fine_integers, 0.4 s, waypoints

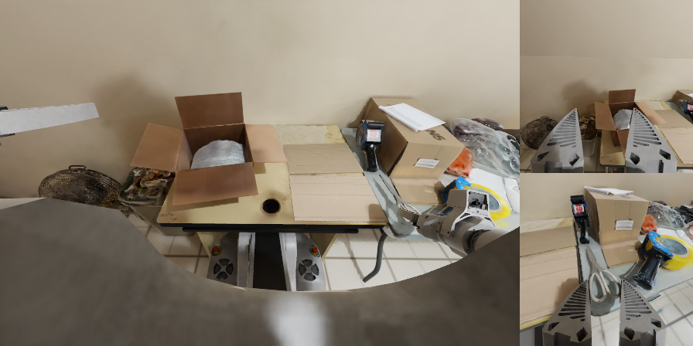R 89 -448 40, 70 -21 -68, -30 -96 0, 70. L 15 338 416, 94 1 -35, 2 -100 2, 119. Base. Head 0 45. Camera -240 24 550, 70 1 -71, 1 -100 0
8851,-44754,4039,27485,-4156,11906,7036,1496,33752,41627,25774,403,17945,11906,0,0,0,0,7888

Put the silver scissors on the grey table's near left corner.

8651,-44756,3039,27314,-4741,11732,2946,1471,33741,41615,25778,398,17942,11906,-44,56,13,0,7707
